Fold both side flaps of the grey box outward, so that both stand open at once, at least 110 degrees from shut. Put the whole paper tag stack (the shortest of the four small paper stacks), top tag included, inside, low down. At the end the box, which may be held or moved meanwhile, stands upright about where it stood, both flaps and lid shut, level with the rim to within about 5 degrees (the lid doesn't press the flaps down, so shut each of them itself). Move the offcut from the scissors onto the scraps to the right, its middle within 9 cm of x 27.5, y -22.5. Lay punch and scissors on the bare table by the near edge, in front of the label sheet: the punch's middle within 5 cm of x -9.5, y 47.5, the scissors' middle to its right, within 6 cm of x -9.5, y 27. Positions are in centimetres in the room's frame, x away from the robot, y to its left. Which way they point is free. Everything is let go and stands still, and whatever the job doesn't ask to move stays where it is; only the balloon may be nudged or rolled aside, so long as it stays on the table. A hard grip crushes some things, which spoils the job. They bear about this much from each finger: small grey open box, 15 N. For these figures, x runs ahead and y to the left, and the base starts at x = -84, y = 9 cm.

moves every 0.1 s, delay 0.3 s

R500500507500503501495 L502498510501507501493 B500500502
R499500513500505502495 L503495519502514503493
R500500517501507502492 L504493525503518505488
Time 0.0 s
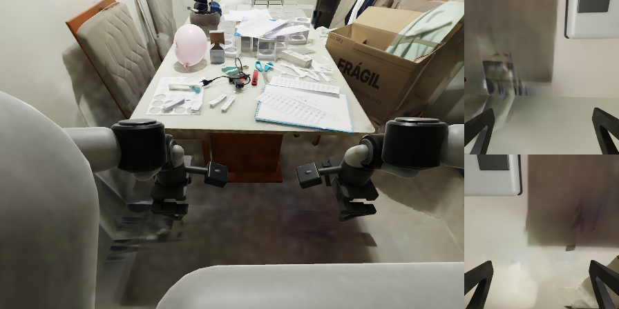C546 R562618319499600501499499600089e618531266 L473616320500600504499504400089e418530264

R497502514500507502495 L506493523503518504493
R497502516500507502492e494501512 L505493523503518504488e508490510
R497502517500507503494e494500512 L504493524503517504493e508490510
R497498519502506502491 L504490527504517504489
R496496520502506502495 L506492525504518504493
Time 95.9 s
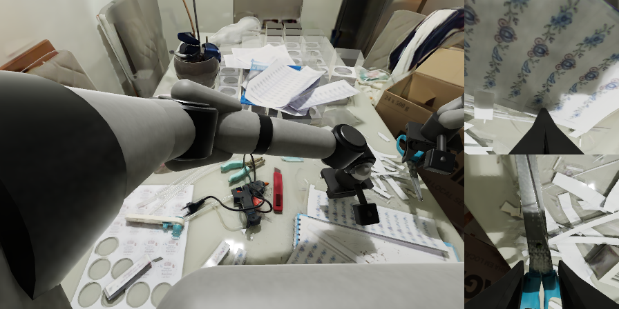C546 R614615348502600503409500541032e615531273 L563631335497599517401499483000e482548306

L498489505
L499497502
L499497502
L500498501
L500498501
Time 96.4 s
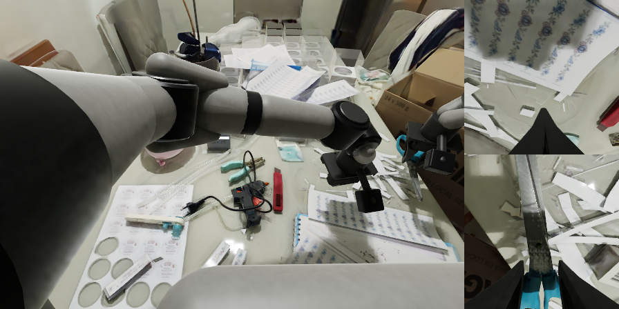C546 R614615348502600503409500541032e615531273 L562621336498598518401501483000e478542307

L501498500
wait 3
L495510510
L489520519
L490518516
L491518514
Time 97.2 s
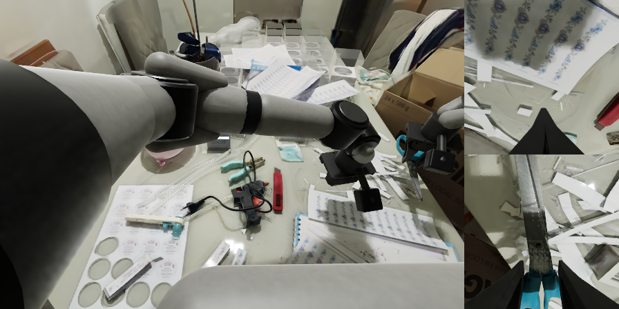C546 R614615348502600503409500541032e615531273 L561621337496598518402500483000e478543307

L491522518
L492519515
L498512504
L504509497
L505511497
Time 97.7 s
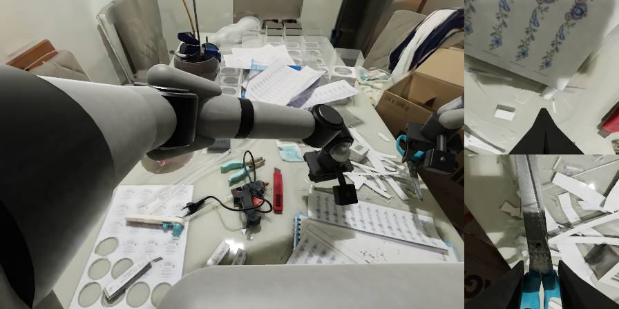C546 R614615348502600503409500541032e615531273 L553631347495598518402498480000e478546307

L504511498
L502508498
L503505497
L506502500
L510502502
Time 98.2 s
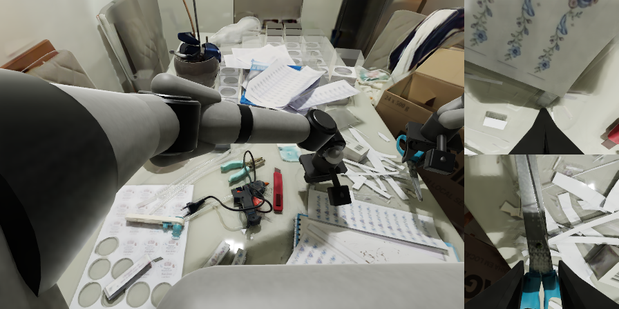C546 R614615348502600503409500541032e615531273 L554634347496598518402500480000e479548306

L512502503
L512503502
L512504502
L513503502
L509503500
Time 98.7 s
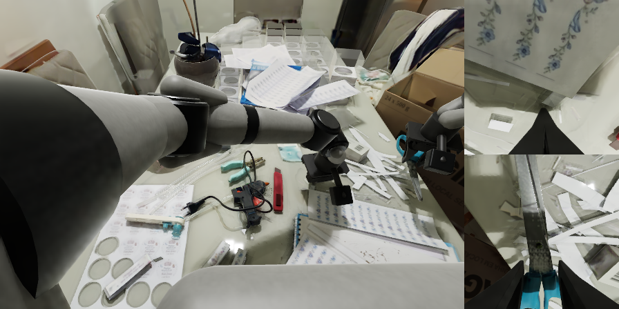C546 R614615348502600503409500541032e615531273 L557634349495598518402498481000e482549306

L505503498
L500490495
L497477492
L494467492
L490466497
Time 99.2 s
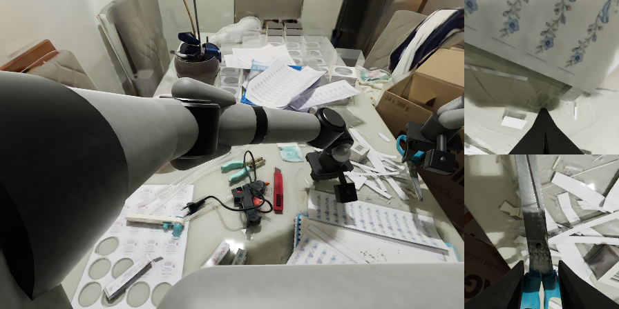C546 R614615348502600503409500541032e615531273 L559634349496598517402499482000e483548306

L492481500
L496494502
L498501501
hold
hold
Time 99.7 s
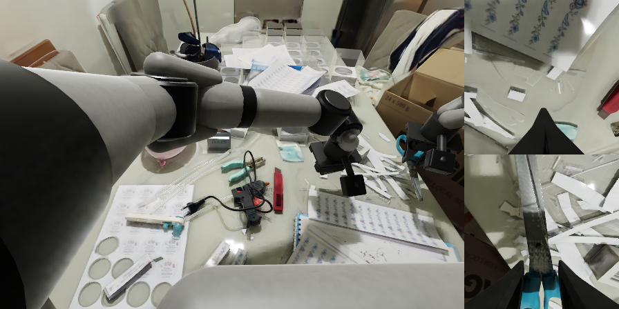C546 R614615348502600503409500541032e615531273 L558622346497598518401500483000e478543307

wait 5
L497511499
L494519499
L495515501
L495515500
L497513501
L497515499
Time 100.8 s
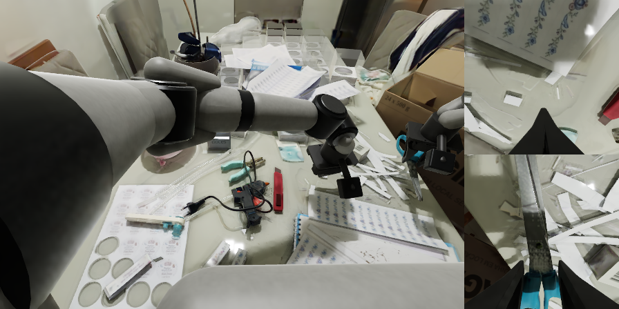C546 R614615348502600503409500541032e615531273 L556626345497599517402500482000e477544307

L498512500
L500509501
L501508500
L501507499
L502506499
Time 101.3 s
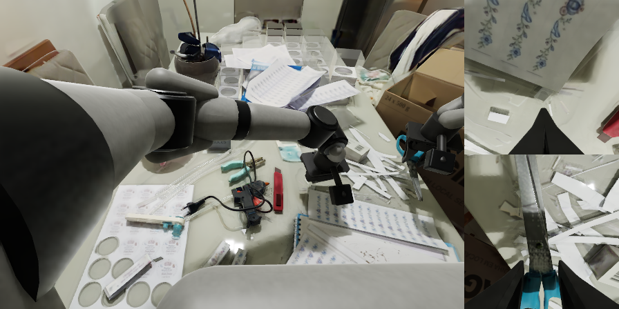C546 R614615348502600503409500541032e615531273 L554632346497598517402500482000e477547306

L503506500
L503507500
L504505499
L502505498
L501505498
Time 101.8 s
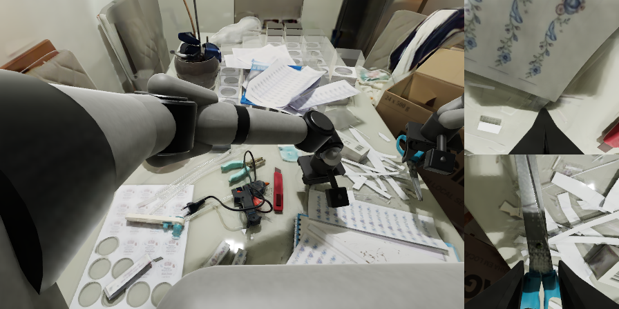C546 R614615348502600503409500541032e615531273 L554634346497598518402500481000e477548306

L501505498
L501505498
L501505498
L501505497
L500504497
L500505497
L501504497
L502504496
L501504497
L502498497
L501491497
L503492494
L503495494
L504498493
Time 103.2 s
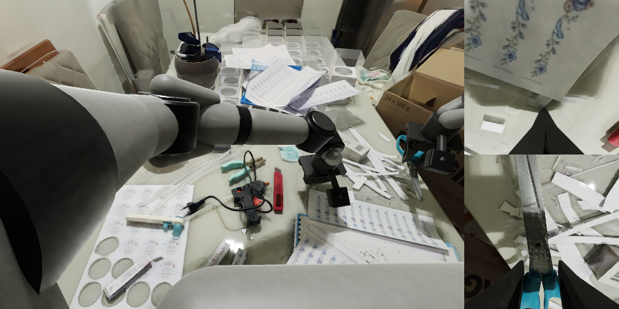C546 R614615348502600503409500541032e615531273 L554633345497598517402500482000e477548306

L502499495
L501501498
L501503500
L501506499
L500507500
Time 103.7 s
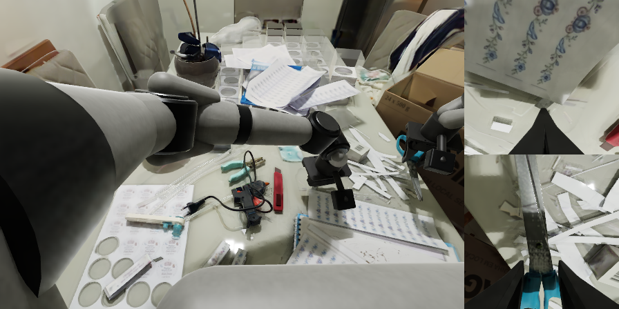C546 R614615348502600503409500541032e615531273 L556632344498598517402501482000e477548306

L502505499
L503502499
L502502499
L502502499
L502502499
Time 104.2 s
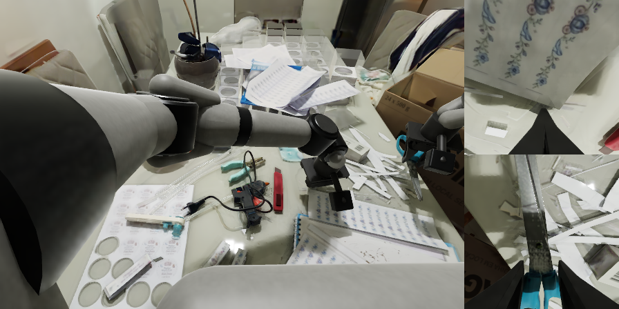C546 R614615348502600503409500541032e615531273 L555634344497598517402500482000e477548306

L502502499
L501502499
L500502498
L500502498
L500502499
L500502498
L504502501
L507503503
L509503505
L509503504
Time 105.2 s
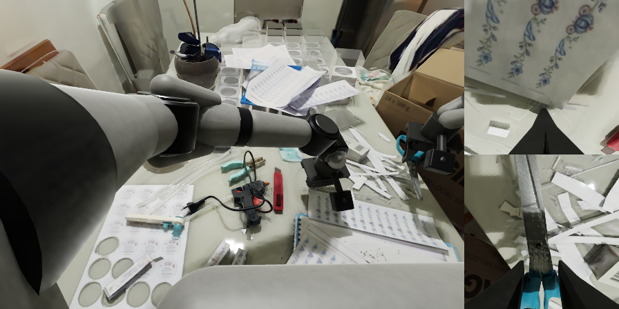C546 R614615348502600503409500541032e615531273 L556634344497598518402500482000e479549306

L508503504
L508503504
L504503501
L501503499
L496488498
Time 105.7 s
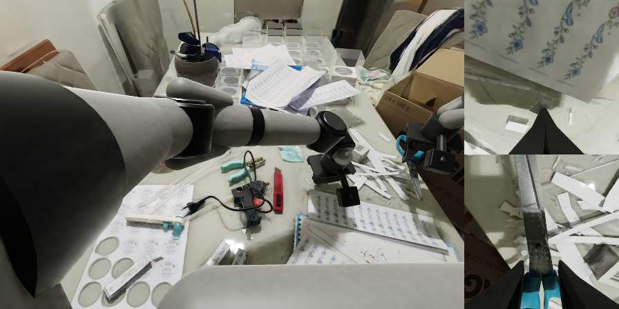C546 R614615348502600503409500541031e615531273 L561634348498598518402501482000e482549306

L492473498
L488461501
L488458505
L492473506
L495488505
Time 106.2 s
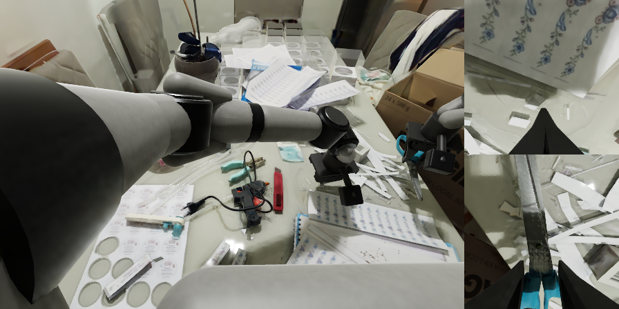C546 R614615348502600503409500541031e615531273 L559628345497599517401500484000e481547306

L498497502
L498498502
L499497501
L499497501
L499498501
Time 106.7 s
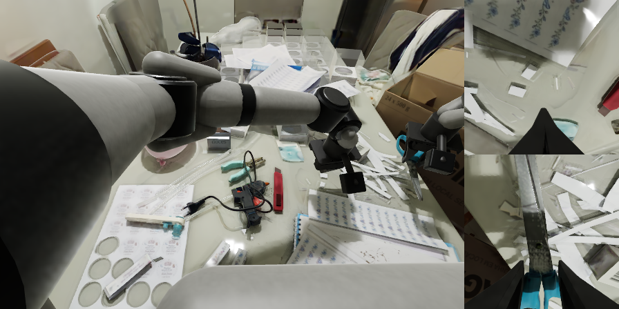C546 R614615348502600503409500541031e615531273 L558621346497598517401500483000e478542307

L499499501
L499499501
hold
hold
hold
hold
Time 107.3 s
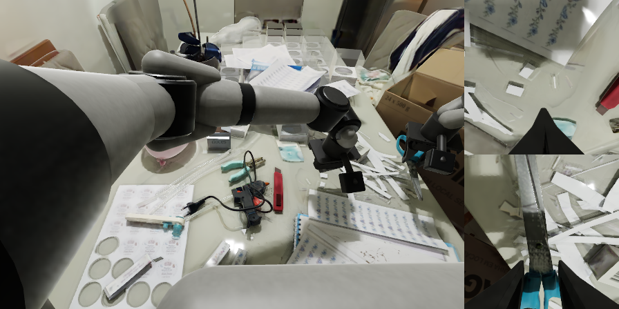C546 R614615348502600503409500541031e615531273 L557621347497598518402500482000e478543307

L500511502495493499500
L499523505491487498500
L497531508490484497500
L500532504489485497500
L505522500493491497500
L505514497497498498500
L506510496
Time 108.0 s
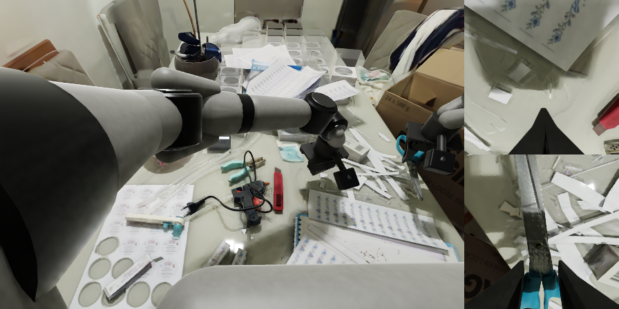C546 R614615348502600503409500541031e615531273 L554630351497600505407499463000e480548307

L505510498
L503508499
L503504499
L498503498
L492503497
